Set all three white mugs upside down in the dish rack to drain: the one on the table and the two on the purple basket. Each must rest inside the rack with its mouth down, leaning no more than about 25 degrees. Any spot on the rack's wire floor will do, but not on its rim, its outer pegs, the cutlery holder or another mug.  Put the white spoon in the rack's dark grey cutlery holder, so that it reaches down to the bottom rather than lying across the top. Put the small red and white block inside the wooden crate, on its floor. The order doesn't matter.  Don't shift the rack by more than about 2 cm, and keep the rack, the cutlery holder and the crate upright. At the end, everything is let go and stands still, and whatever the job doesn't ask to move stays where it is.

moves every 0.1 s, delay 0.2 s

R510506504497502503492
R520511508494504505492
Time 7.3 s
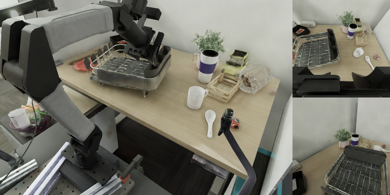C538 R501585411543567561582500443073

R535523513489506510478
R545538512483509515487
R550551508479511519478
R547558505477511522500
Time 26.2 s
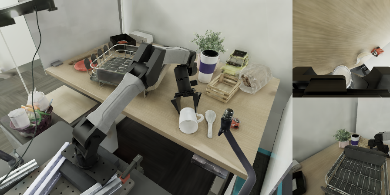C538 R544639396523582447589460478063

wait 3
R499501501500500500514
R499501501500500500512
R500501501501500500512
hold
hold
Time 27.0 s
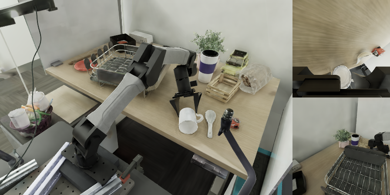C538 R544639395523581446589461478074

R501499503
R501499503
R502499501501497500500
R503499500501495501500
R504499499501491503500
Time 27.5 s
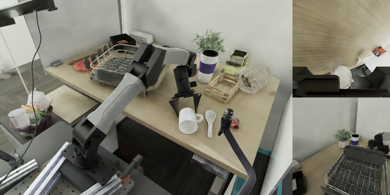C538 R544639395522581446590461478074

R507495500503488502500
R506493499503489502500
R506492499503492501500
R508491503504494499500
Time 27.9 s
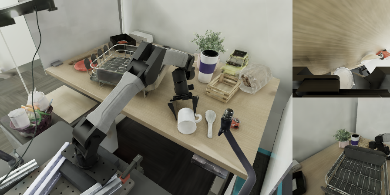C538 R542641393520581445593467486074

R509491504505497497500
R508490505505498497500
R508490505505499496500
R508490505505499496500
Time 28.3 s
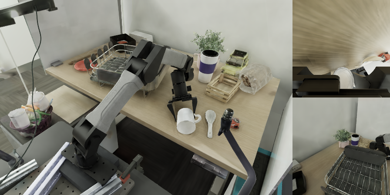C538 R542641392520581445595470491074

R508490505505499496460
R508490504505499496460
R506492503503500497460
R503495501501500499460
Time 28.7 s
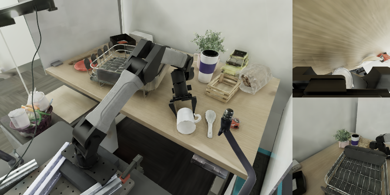C538 R543641393522582447595469491063

R501498500500500500460
R500499500500500500460
hold
hold
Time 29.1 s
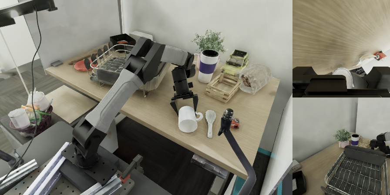C538 R544639393523583449594468490062

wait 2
R500491503503499500490
R499482505506499499490
R495466513512499498490
R491453519517499496490
R484446528521500495490
R478445533522501495490
R473449540522501495490
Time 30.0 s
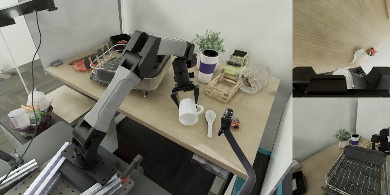C538 R544628396527588460593465486062

R471451544522502495490
R471450543522502495490
R471448539523503494490
R471448537523503494490
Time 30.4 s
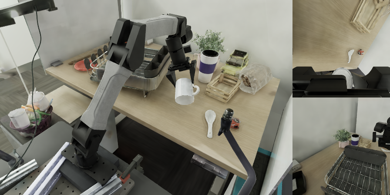C538 R539610409536592484589461478062

R471449537523504494490
R471452542524504493490
R470456543525504494490
R467462547525504495490
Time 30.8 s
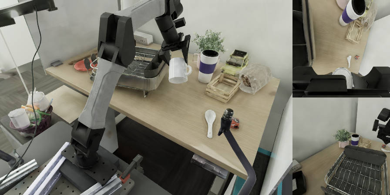C538 R533593422545589508585459467062

R469463554528505494490
R470467564530506494490
R469471569532506494490
R469478572532507495490
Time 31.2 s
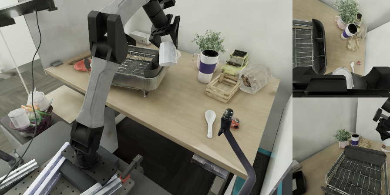C538 R523581436551582527582463457062

R471487574530508497490
R473494574529509498490
R476499576528510498490
R481510580528509499490
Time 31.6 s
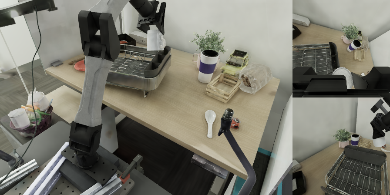C538 R510573456553569549581475447062

R484520583527509499490
R491531580524508500490
R498538577523508500490
R505551565518507500490
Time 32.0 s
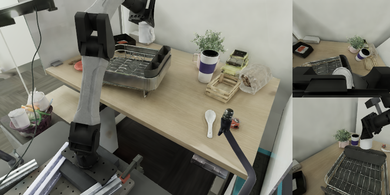C538 R502572477556552564579489440062

R509559553514507500490
R509564537509506500490
R507565527506505499490
R504566516503504500490
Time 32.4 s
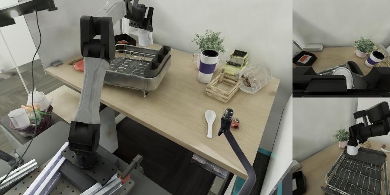C538 R502584493558542570577499437062

R503565510502504500490
R502558506501504500490
R501550503500504500490
R501539503500504500490
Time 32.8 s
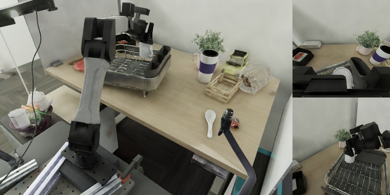C538 R502602496558543569577499436062

R501536502499504500490
R501531501499504500490
R501530500498504501490
R500529500498504501490
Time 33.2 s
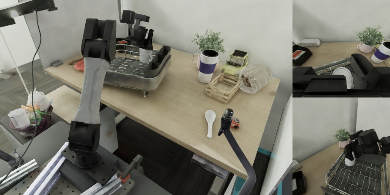C538 R502607496558542569577499436062

R500528500498504501490
R501528500498504501490
R501528500497504501490
R500527500497503501490
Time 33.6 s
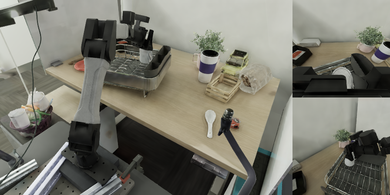C538 R502608496559542569577499436062

R499522499497502500490
R498511499
R498499501
R498498501
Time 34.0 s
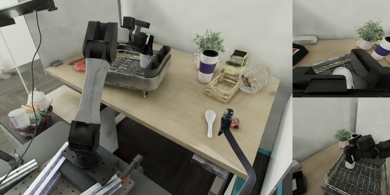C538 R503615495561544566575498433062

R499498501
hold
hold
hold
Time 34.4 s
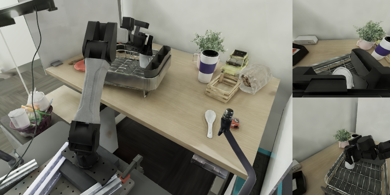C538 R502615495561544566575498433062

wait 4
R500499500500499500514
R501499500500499500513
R501499500500500500513
R500499500
hold
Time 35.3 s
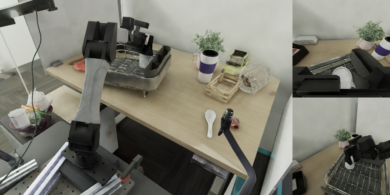C538 R502615495561544566574498433074

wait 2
R499496498
R498492497
R496483493498500501500
R493475490497500501500
R486463485496498502500
R479451482496497503500
R463443477498494505500
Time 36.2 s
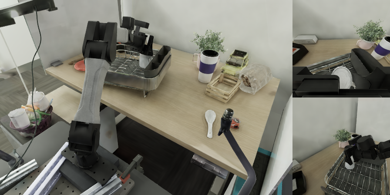C538 R502615495560545565575497433074

R450438475500491507500
R434446468500487509500
R424462460497484511500
R419483451493482513495
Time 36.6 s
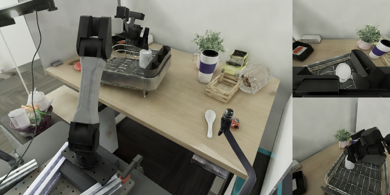C538 R494602491557548567577497437074

R419495448491481514495
R421500445491481514492
R422497444492481514500
R422492444494481514490
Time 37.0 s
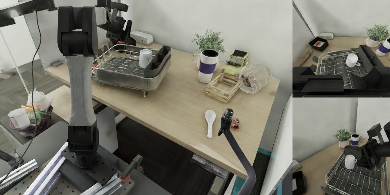C538 R470594479540553574587503451067

R422490444495481514500
R423491443496481514489
R424494443496481514500
R424496442495481514489
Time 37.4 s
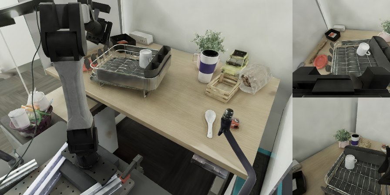C538 R446592465520559578594511468053

R425497443495480513500
R425498443495480514489
R426499442495479514500
R425500443495478515492
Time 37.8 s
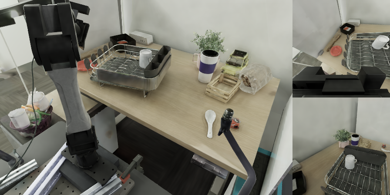C538 R422589451497560580597522488040

R424500445495477516500
R422500450496475517500
R420498455497473519500
R419499461498472520500
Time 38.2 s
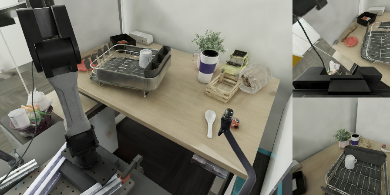C538 R398591436472562573594532509031

R417502465499472520500
R418516474497474517500
R421530479495475513500
R430544489493482508500
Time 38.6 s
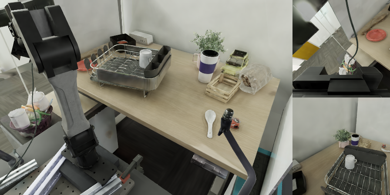C538 R374592425444556561582547532031

R438548497493487505500
R450549510492498501500
R458548521492506497500
R475546530492515492500
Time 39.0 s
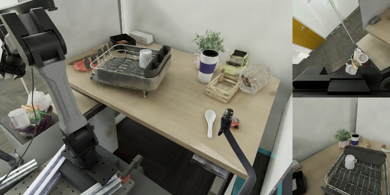C538 R354612421435561544576551540031

R490549534492523486500
R511548531492529480500
R525549526490532476500
R536545518491533473500
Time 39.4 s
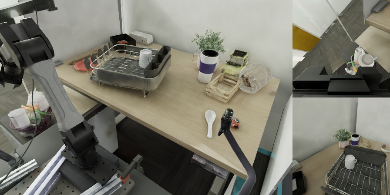C538 R344629430444569547583548528031

R542541513492534472500
R547535506494534471500
R550531501496534470500
R548526497499531471500
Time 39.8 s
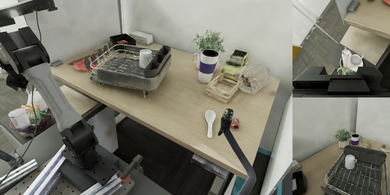C538 R349641439476580555595530499031

R546522495501528471500
R534517494501520477500
R522512495502514483500
R516506494501508489500
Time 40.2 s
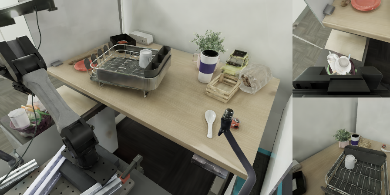C538 R358648442510581558596508472031

R513501495500505492500
R511499495499503495500
R508499496499502496500
R507501495499502496500
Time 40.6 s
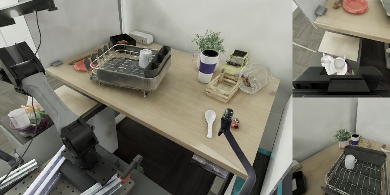C538 R360650441521578558594501465031

R507501495499502496500
R506501496499501497500
R503501497
R501502498
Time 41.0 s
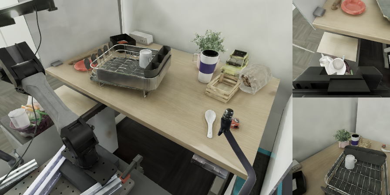C538 R362649441524578558593499463031

R500501498
hold
hold
hold
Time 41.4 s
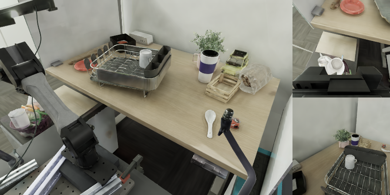C538 R363650440525578557593497463031

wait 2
R502506504500500501500
R504513506501499503500
R506518509501499503500
R506519510501499503500
R501508516502498505500
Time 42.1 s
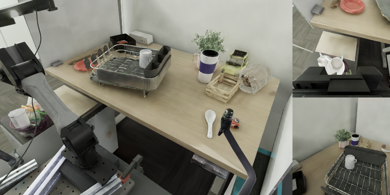C538 R363653439526578557593496464031

R498505518503498506500
R499505513502498505500
R500506509501498504500
R500506507500498503500
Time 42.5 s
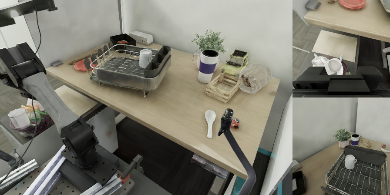C538 R365657441525578557593497463031

R501507507500499503500
R503508508499499503500
R503508507
R503508505
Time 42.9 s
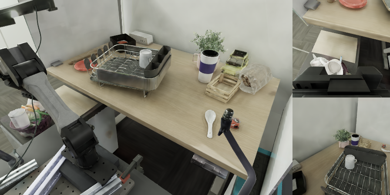C538 R366658442525578558593497464031

R501508503
R500508501498498502500
R499507501499498502500
R499507501499498502500
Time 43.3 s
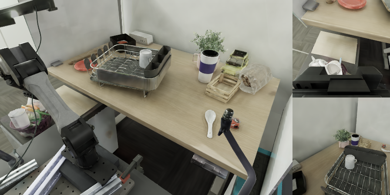C538 R367658443525577558593497463031

R499506501499499502500
R498502502499499502469
R498500503500500502469
R499500501500500501482
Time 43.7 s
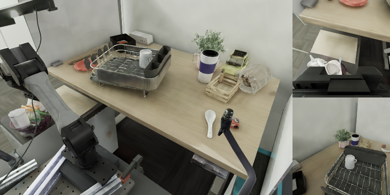C538 R367660443524578558593498464025

R499500498
R499500497
R500500497
R500500498
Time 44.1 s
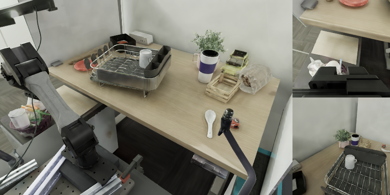C538 R367660445523578558593499464004

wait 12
R499492497499499500497
R497483495498499501497
R488470493497495506497
R479457491496492512497
R464442490496485521497
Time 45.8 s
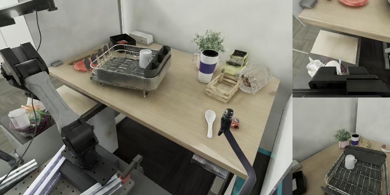C538 R368660444524579557593498464004

R450428490496478529497
R445420490498473534497
R441418493501471537497
R448419494504470536497
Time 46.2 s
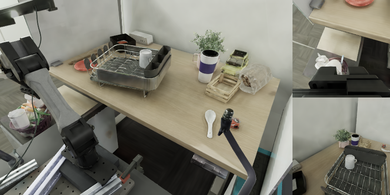C538 R363650441509585552596506473004

R453419494507469535497
R462417493511469534497
R468412494514470533497
R474409492518470533497
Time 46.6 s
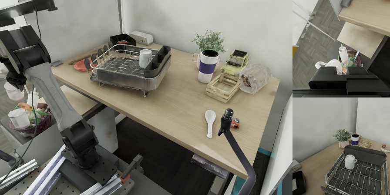C538 R350635435471585545594533497004

R477407489521469533497
R486412484524469531497
R492417481526470529497
R507430476528473526497
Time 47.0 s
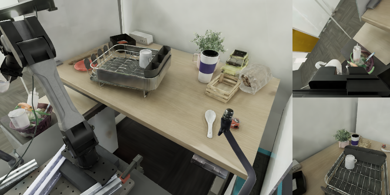C538 R346619430441571537580555523004

R518440473529476523497
R537453471529483518497
R549461473529489515497
R561460476530497514497
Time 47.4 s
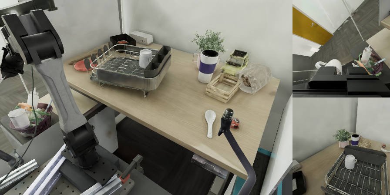C538 R351610420421555529561563548004

R567458480531502514497
R570450487533505516497
R570445491534505517497
R570447497535505517497
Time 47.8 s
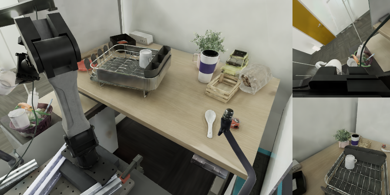C538 R374608408418545535557558559004

R571452499534505516497
R572463503531506512497
R572471504528507509497
R572477506524508505497
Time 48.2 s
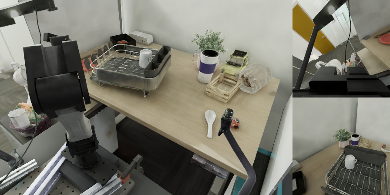C538 R400598408419523554557551564004

R573482506522509502497
R575483505521511498497
R576484503521513495497
R576486499521515491497
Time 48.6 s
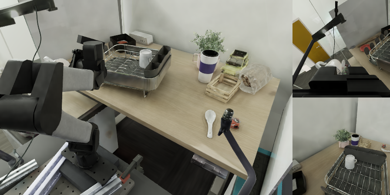C538 R428595414430509571566547559004

R577487496521516487497
R577489490520518483497
R578491487519520480497
R577497482516521478497
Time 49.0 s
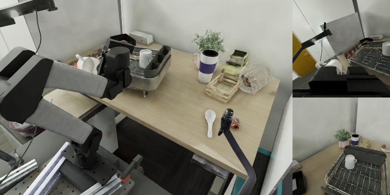C538 R457594415450502587580539545004

R577503479512522478497
R576509477509523479497
R575514475506523481497
R575519475502524482497
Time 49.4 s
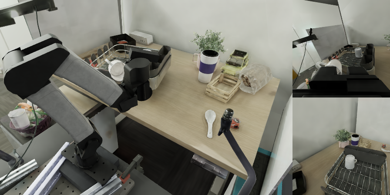C538 R485597410476499597593528523004

R577520474500524483497
R581520475497524481497
R588522475494525481497
R587522476491525480497
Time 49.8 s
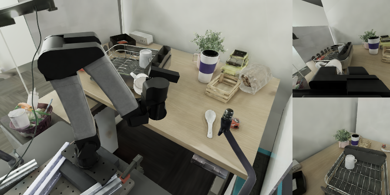C538 R508609402501502600597526499004

R585524475489524482497
R570518479490519485497
R557511483491515488497
R536501489494510490497
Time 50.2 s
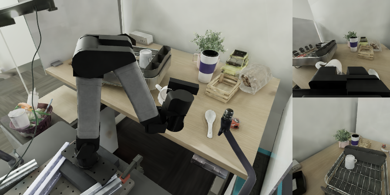C538 R532619395522508597596513477004

R522496493496507492497
R514495494498505494497
R511494494499505495497
R511493495499504495497
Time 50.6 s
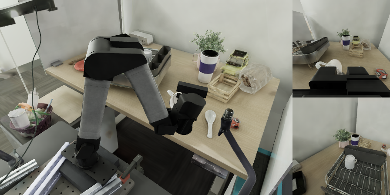C538 R541622393529512595595507470004

R511492495499504494497
R510492496499504495497
R507493497500503496497
R505493498500502497497
